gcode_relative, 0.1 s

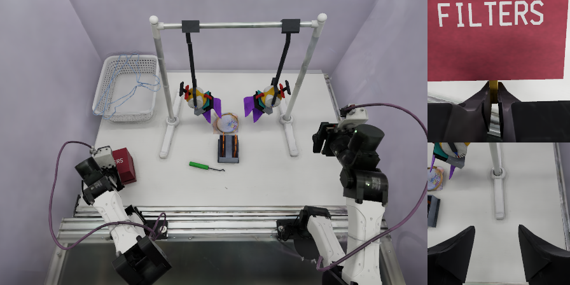R 223 -312 296, 91 1 -42, 1 -100 0, 57. L 157 398 71, 58 19 -79, 30 -95 0, 8. Camera -177 35 956, 50 0 -87, 0 -100 0

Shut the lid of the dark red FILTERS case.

T1 G91 G1 X0.0 Y0.0 Z0.0 A0.0 B0.0 C0.0 S56.2
T2 G91 G1 X-0.8 Y-0.7 Z-3.1 A-0.1 B0.1 C-0.2 S6.6
